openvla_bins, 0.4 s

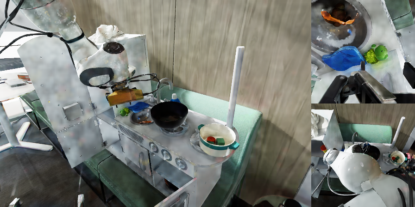R -159 3 845, -6 54 84, -96 21 -21, 64. Camera 880, 0 -90 -43

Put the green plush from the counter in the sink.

126 146 151 139 126 130 177
